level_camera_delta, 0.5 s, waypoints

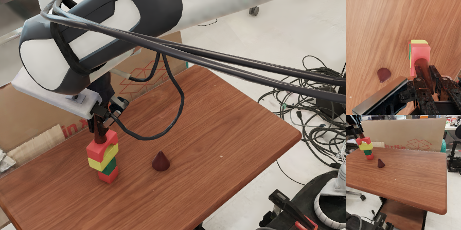R -135 577 529, 1 100 0, -89 1 45, 17. Camera 730, 0 72 70, 100 0 0

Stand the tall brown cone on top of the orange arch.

R500503501499500500518
